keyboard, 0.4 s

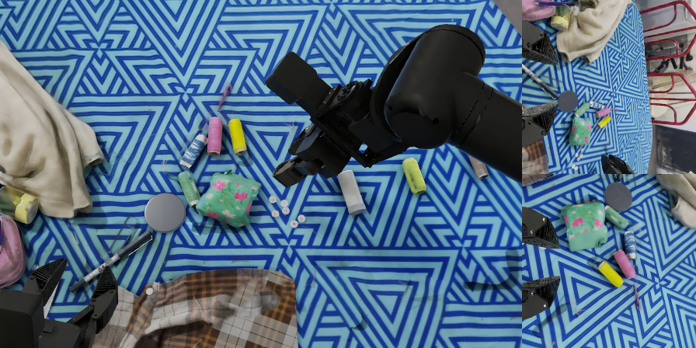R 38 1020 386, -40 91 14, 52 9 85, 36. L -224 913 201, 14 57 81, 99 0 -17, 50. Camera 1098, 0 94 34, 100 0 0

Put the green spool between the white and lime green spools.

R> a57 f1 s5 e12 j1 x2
